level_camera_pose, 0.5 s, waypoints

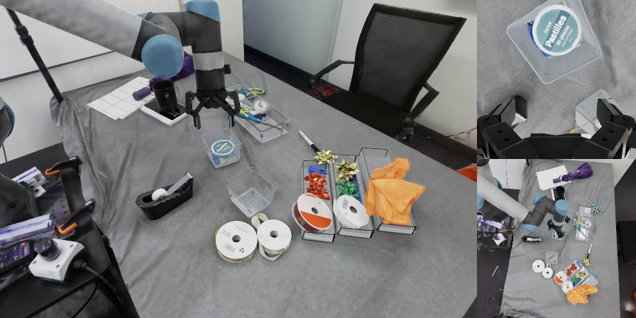R -84 437 613, 1 96 -28, 100 -4 -9, 85. Camera 599, -3 68 74, 100 4 0
R479609403501596472600496491085

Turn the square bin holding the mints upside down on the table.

R472620407530563429595489530085
